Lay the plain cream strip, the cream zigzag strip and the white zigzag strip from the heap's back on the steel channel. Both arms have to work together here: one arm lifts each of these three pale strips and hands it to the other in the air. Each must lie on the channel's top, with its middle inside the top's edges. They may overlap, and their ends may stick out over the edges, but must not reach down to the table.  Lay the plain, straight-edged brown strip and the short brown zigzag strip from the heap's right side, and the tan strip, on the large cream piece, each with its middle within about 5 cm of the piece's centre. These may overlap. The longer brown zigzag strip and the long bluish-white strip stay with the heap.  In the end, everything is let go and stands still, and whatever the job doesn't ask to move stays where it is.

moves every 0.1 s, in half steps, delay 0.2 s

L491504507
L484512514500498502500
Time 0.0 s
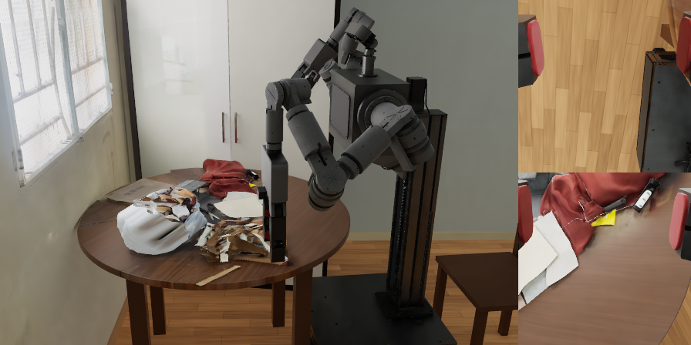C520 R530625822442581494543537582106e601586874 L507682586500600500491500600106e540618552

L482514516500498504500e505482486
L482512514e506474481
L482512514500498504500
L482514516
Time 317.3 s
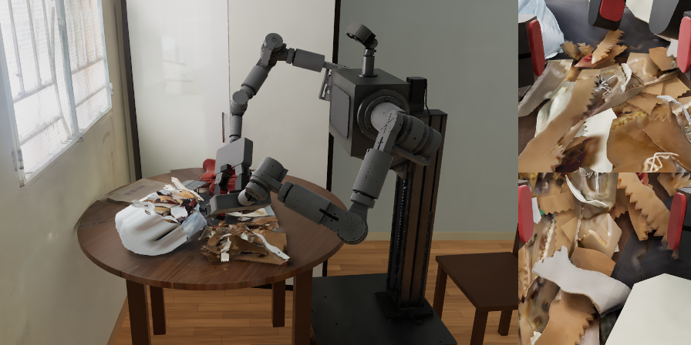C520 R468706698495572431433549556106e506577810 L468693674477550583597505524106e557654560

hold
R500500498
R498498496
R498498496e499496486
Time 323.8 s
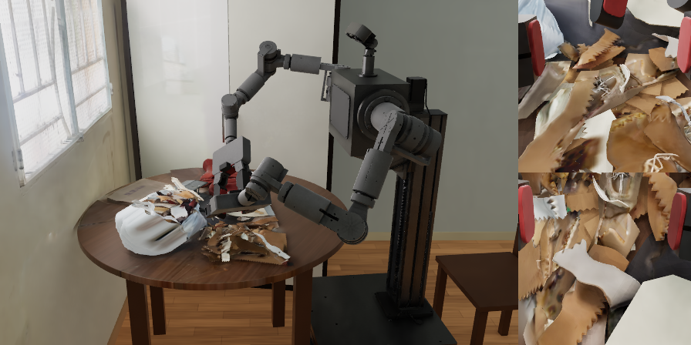C520 R470703699503562422428556541106e505588819 L468693674477550583597505524106e557654560

R503502506498498500500
R501500506
R502502504
R502502504498500502500
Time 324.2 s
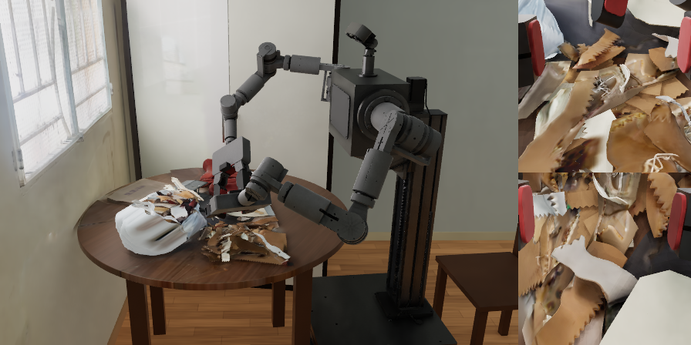C520 R470703700504561421428556540106e506589821 L468693674477550583597505524106e557654560

R502500504496498502500
R502502504
R502504502
R500504502
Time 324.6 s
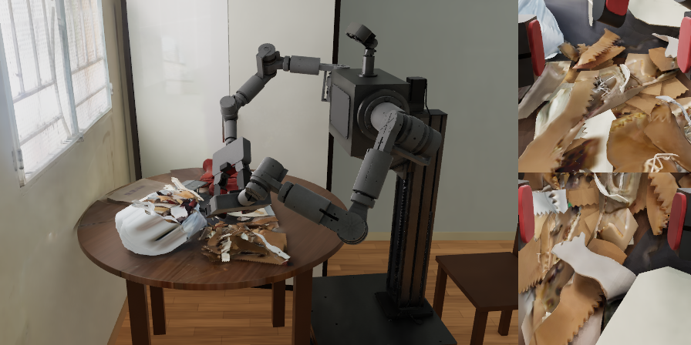C520 R471703701505560420427557538106e506591822 L468693674477550583597505524106e557654560

R500504502
R500506502
R500506500
hold
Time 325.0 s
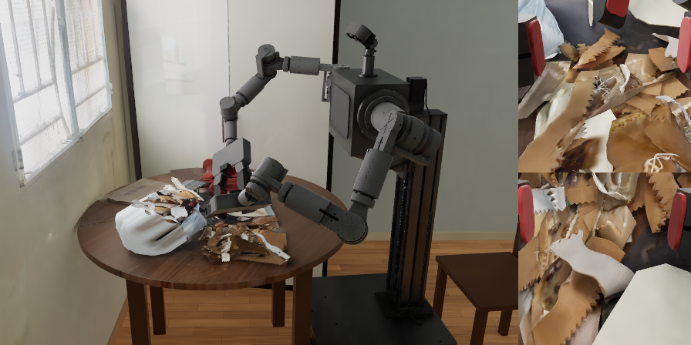C520 R471704701505560420427557538106e506592823 L468693674477550583597505524106e557654560

hold
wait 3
R500504500
R500506500
R498506498
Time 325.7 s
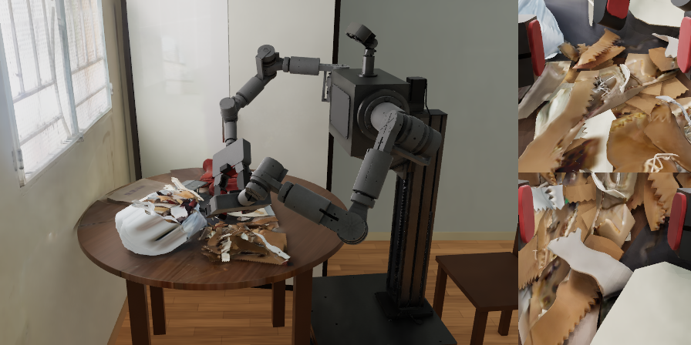C520 R471705701505560420427557538106e506592823 L468693674477550583597505524106e557654560

R498504498
R496502496
R497500492
R499500494
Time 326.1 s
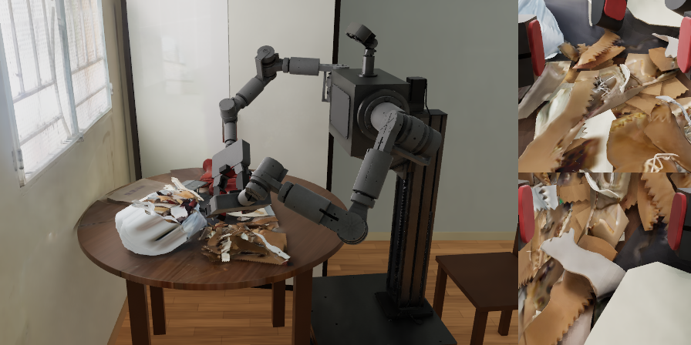C520 R470706701504560420427557538106e505593822 L468693674477550583597505524106e557654560

R499502494
R497502492
R497500494
R497500494
